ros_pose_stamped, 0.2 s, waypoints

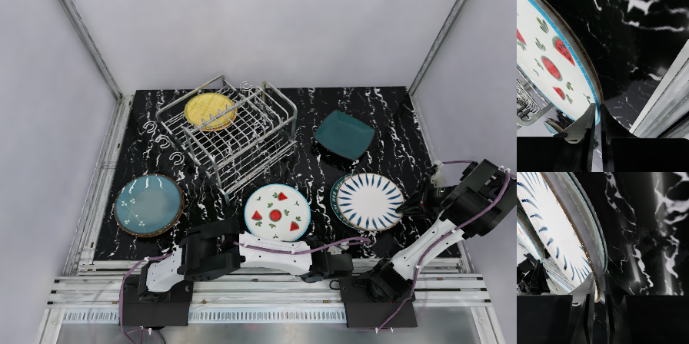R 227 -417 52, 25 64 -73, -30 -66 -69, 6. L 123 -57 42, 61 6 -79, -79 -9 -61, 4. Camera -169 11 963, 50 1 -86, 0 -100 -1
right_pose: {position: {x: 0.2274, y: -0.4169, z: 0.0519}, orientation: {x: -0.909, y: 0.189, z: -0.063, w: 0.365}}
right_gripper: {position: 0.0056}
left_pose: {position: {x: 0.1232, y: -0.0571, z: 0.0417}, orientation: {x: -0.705, y: 0.631, z: -0.220, w: 0.237}}
left_gripper: {position: 0.0042}

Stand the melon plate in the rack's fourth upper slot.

right_pose: {position: {x: 0.2319, y: -0.4063, z: 0.0782}, orientation: {x: -0.879, y: 0.226, z: -0.096, w: 0.409}}
right_gripper: {position: 0.0000}
left_pose: {position: {x: 0.1086, y: -0.0628, z: 0.0507}, orientation: {x: -0.701, y: 0.643, z: -0.223, w: 0.215}}
left_gripper: {position: 0.0000}
